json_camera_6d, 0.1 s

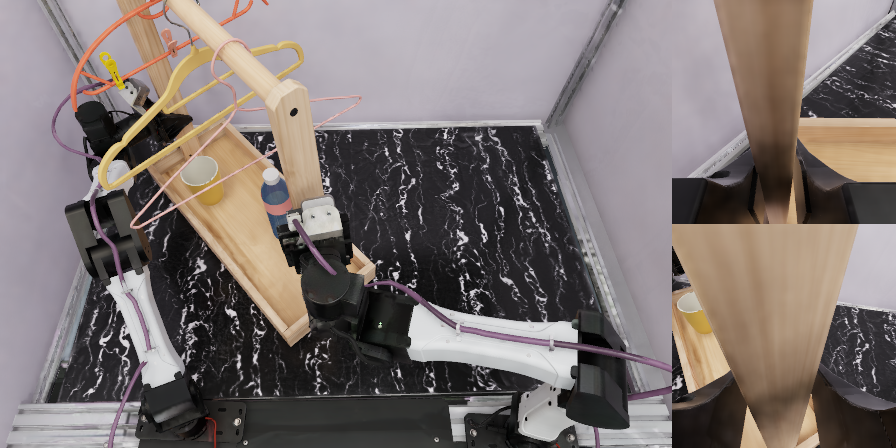R -37 -7 726, -19 -82 54, 98 -19 4, 46. L -349 -249 1072, 75 -57 34, 67 63 -41, 18. Camera 946, -1 -54 -84
{"right": {"position": [-0.037, -0.007, 0.726], "rotation": [-0.070, -0.535, -0.842, 0.980, -0.193, 0.042], "gripper": 0.046}, "left": {"position": [-0.349, -0.249, 1.072], "rotation": [-0.022, -0.529, -0.848, 0.665, 0.625, -0.408], "gripper": 0.018}}

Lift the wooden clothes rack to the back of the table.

{"right": {"position": [0.000, -0.033, 0.717], "rotation": [-0.061, -0.537, -0.841, 0.961, -0.260, 0.096], "gripper": 0.002}, "left": {"position": [-0.338, -0.259, 1.053], "rotation": [-0.024, -0.529, -0.848, 0.717, 0.582, -0.384], "gripper": 0.000}}
